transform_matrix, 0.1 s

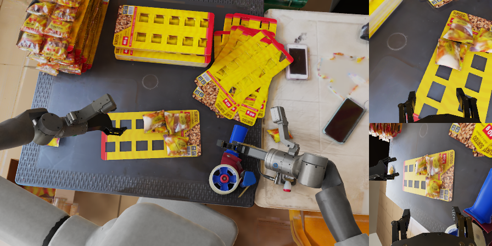R 371 -18 152, 3 83 -56, 39 -53 -76, 72. L 311 331 77, 55 -40 -73, -58 -81 1, 71. Camera 127 7 1142, 24 11 -96, 43 -90 0
right matrix: 0.922 0.386 0.029 0.371 0.194 -0.527 0.827 -0.018 0.335 -0.757 -0.561 0.152; gripper: 0.072
left matrix: 0.598 -0.584 0.549 0.311 -0.421 -0.812 -0.404 0.331 0.682 0.010 -0.732 0.077; gripper: 0.071

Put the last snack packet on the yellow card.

right matrix: 0.905 0.418 0.080 0.378 0.191 -0.568 0.800 -0.041 0.380 -0.709 -0.594 0.155
left matrix: 0.640 -0.529 0.558 0.293 -0.388 -0.849 -0.359 0.352 0.663 0.013 -0.748 0.075; gripper: 0.072
